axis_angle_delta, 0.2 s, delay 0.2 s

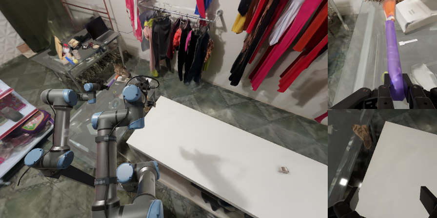R 376 -366 425, 47 1 -88, -2 -100 -2, 88. L 890 235 -25, 72 -13 -69, -27 -96 -11, 21. Camera -160 -572 1163, 58 9 -81, 16 -99 0

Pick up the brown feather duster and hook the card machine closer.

left position: -2.7 0.3 0.3; rotation: -0.31 0.95 -0.07 0.4; gripper: 0.0
